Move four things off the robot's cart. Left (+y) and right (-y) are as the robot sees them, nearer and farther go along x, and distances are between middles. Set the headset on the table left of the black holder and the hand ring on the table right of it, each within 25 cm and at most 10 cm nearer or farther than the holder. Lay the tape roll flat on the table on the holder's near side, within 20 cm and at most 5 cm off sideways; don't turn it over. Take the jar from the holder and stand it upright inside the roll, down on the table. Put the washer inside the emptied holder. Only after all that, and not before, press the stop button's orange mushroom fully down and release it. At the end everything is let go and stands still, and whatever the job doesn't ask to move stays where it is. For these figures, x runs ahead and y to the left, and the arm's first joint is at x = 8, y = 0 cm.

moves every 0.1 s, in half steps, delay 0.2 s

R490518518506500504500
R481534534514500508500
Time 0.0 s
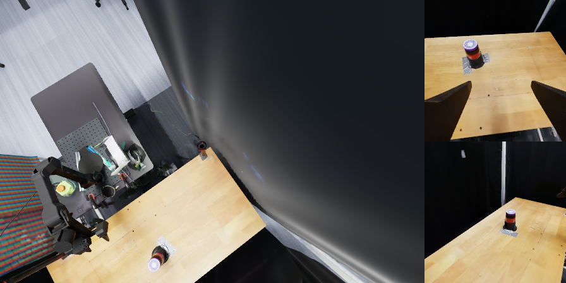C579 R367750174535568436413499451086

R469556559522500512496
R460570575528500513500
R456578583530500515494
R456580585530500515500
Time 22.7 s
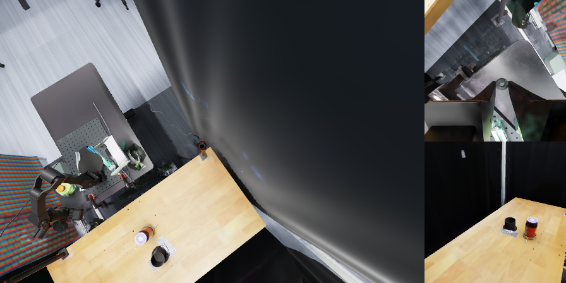C579 R294807205499600498401499513017

R519426532498556498500
R512446522498540498500
R510462516498528498500
R506482506498514500500
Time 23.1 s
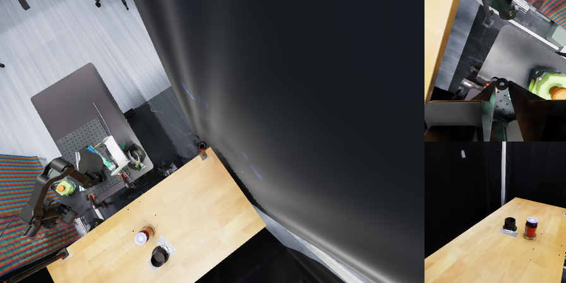C579 R298790211498600497416500554017

R502494502
hold
hold
hold
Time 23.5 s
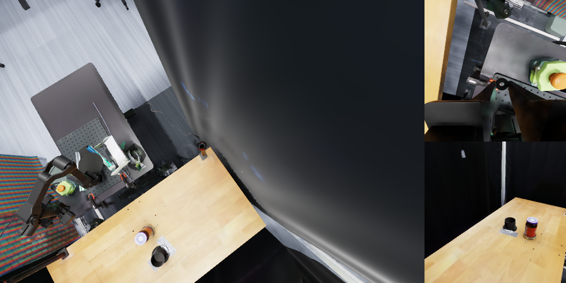C579 R298787212498600497419500558017

hold
R522496482498482500500
R543494463496464502500
R575490436490446504500
R590490422488436504500
R602486414486436502500
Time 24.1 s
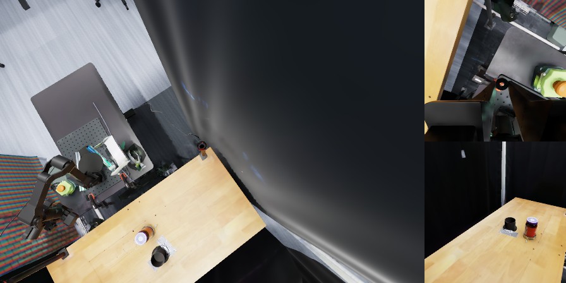C579 R306786205498600493408501539017

R602486414486444502500
R602486412486450500500
R600486412486456500500
R600484412486462498500
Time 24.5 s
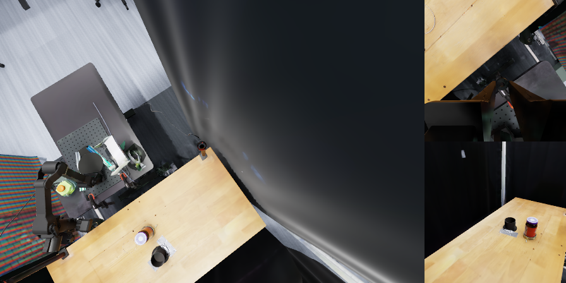C579 R327784188501599483400501499017

R600484414484466498500
R600486414486472496500
R600484414486474496500
R600484412486478496500
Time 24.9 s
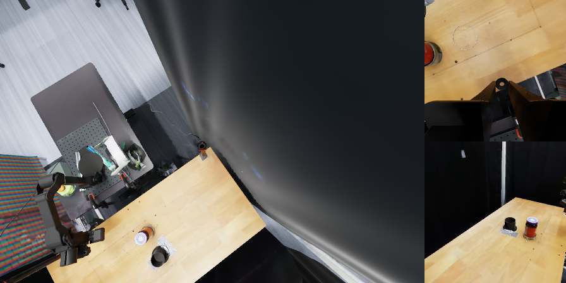C579 R347782170508596474403501475017

R600484412486480496500
R602482414486482494500
R600484414486482494500
R606490422486482494500
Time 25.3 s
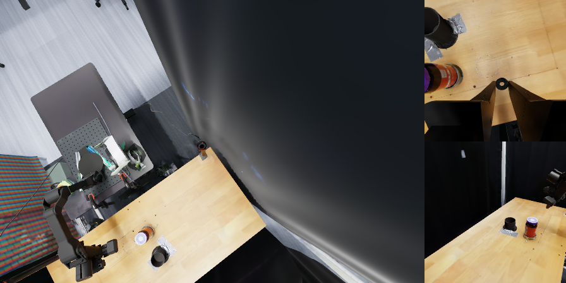C579 R365779155514594468407501462017

R613498431488482496500
R621514457490480496500
R625526475490478494500
R622544501494476496500
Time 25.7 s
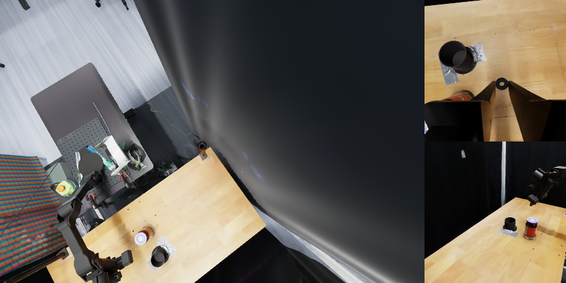C579 R387779140522590462413500451017

R620552517494478496500
R604560516496482496500
R590568506498486498500
R560570487500492500500
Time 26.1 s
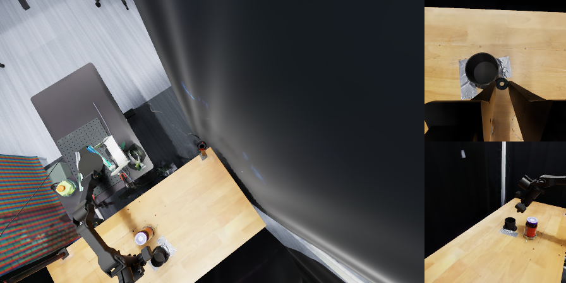C579 R411788141530587462422500438017

R537568475
R521554474
R516542480
R516532486
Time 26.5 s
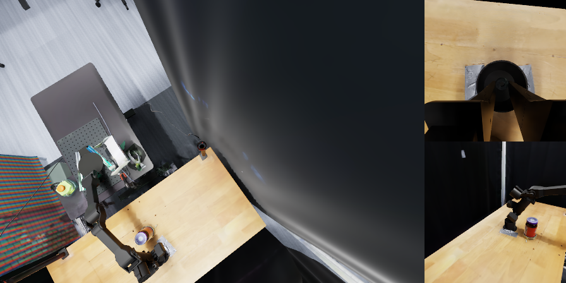C579 R422803137532587463425500434017

R514528488
R506518492500500498514
R502506498500500498507
hold
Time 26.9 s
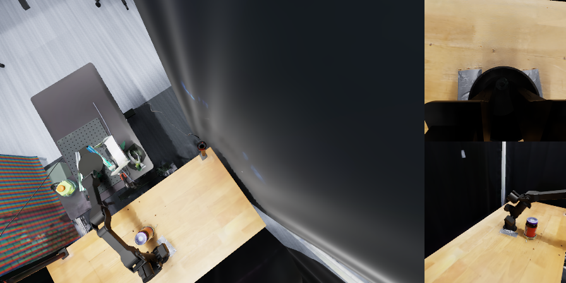C579 R425809135533587463425500434019

R498504502500500502495
hold
hold
hold
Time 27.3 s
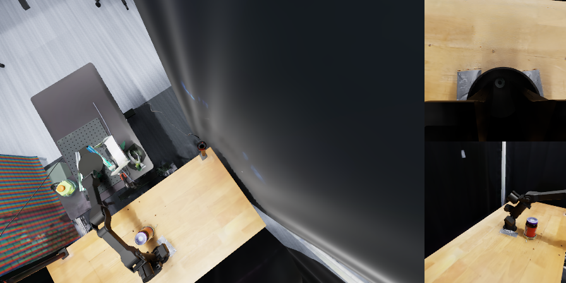C579 R425809135533587462425500434023

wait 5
R492482508
R484464516
R479444524
R477430527500502498500
R475404531500506496500
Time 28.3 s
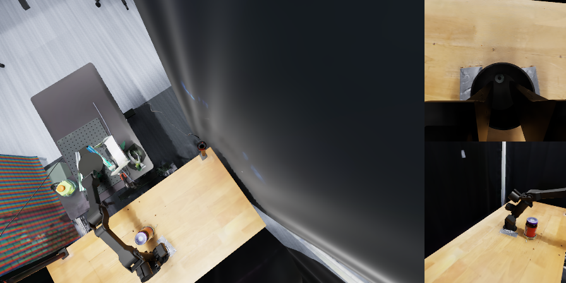C579 R422803138533587463425500434023

R471386533502508494500
R467382549504510492508
R465388561506514490508
R462418587512516490510
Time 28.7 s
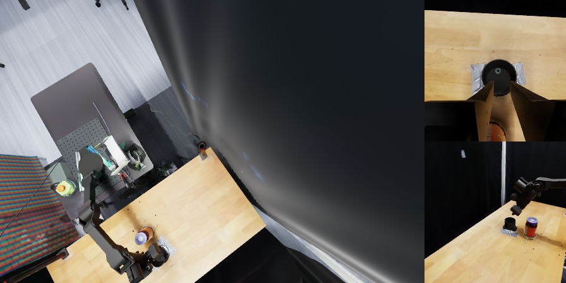C579 R416782144534586461422503438026

R460442609516518490500
R461468621518518490509
R461482627520518490505
R461486627522518492509
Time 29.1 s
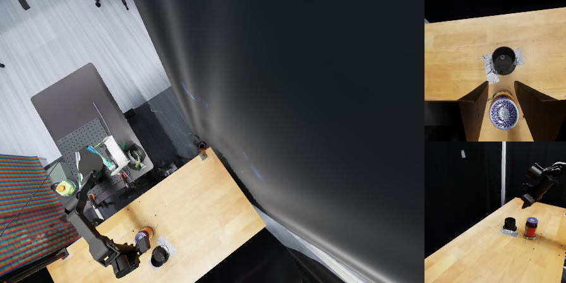C579 R409768165535587465415513449038

R461486627522516492505
R461484627522514494510
R461484629520512494506
R461484629520510496510
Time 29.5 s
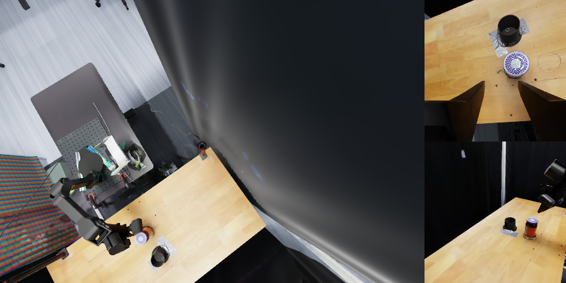C579 R401764190536590473411524461050

R459486627520508498505
R459486627520502500509
R461484629520500500505
R461482629520496502510
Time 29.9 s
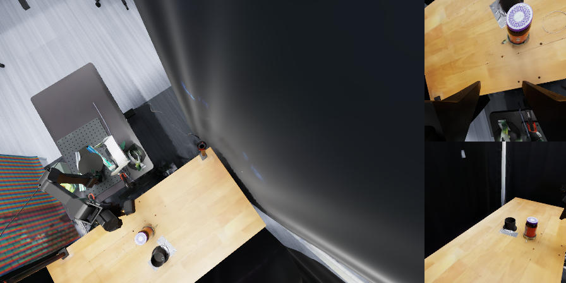C579 R393761216536592483409530470061

R459482629518492502506
R459482629516486504509
R459484629516482506505
R457486627516478510509
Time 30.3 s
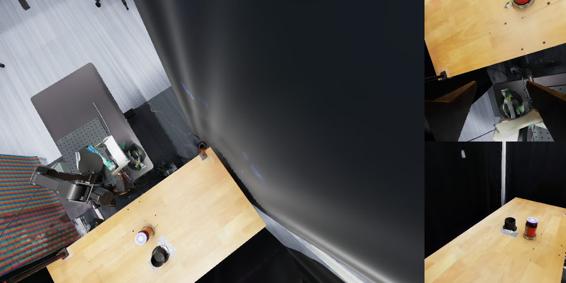C579 R385757242535594497411532468073

R455488627516476512505
R449502625512476516506
R445512623510476520500
R444524609506478522500
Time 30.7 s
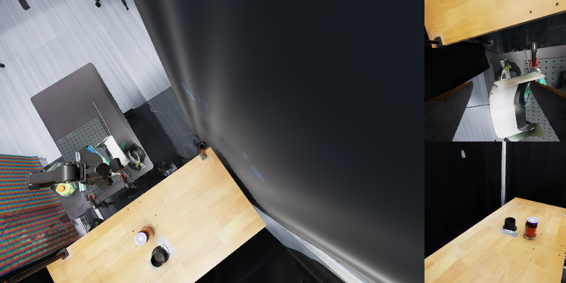C579 R376755268527596511414529457083

R446532595502484522500
R459528567498490518500
R473520547498492512500
R488510522500496504500
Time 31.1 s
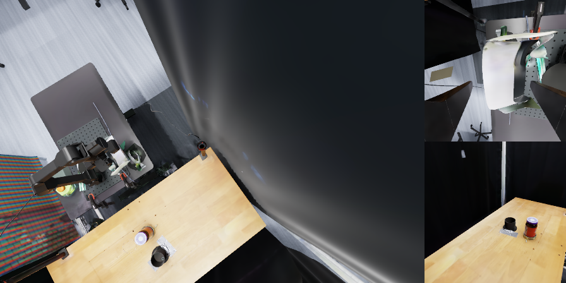C579 R365761287511598515416517448084

R496504508
hold
hold
hold
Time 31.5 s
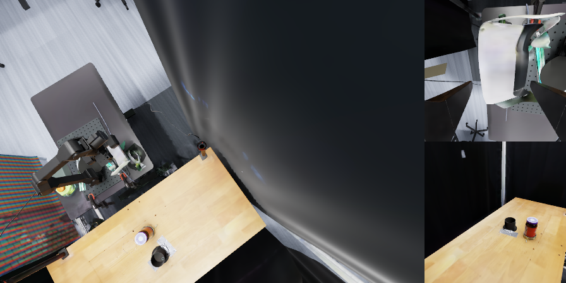C579 R364762290509599515417515446084

R498516500494498506500
R498534502488496512500
R498542500486496516500
R496540498488498514500
R496534498490498512500
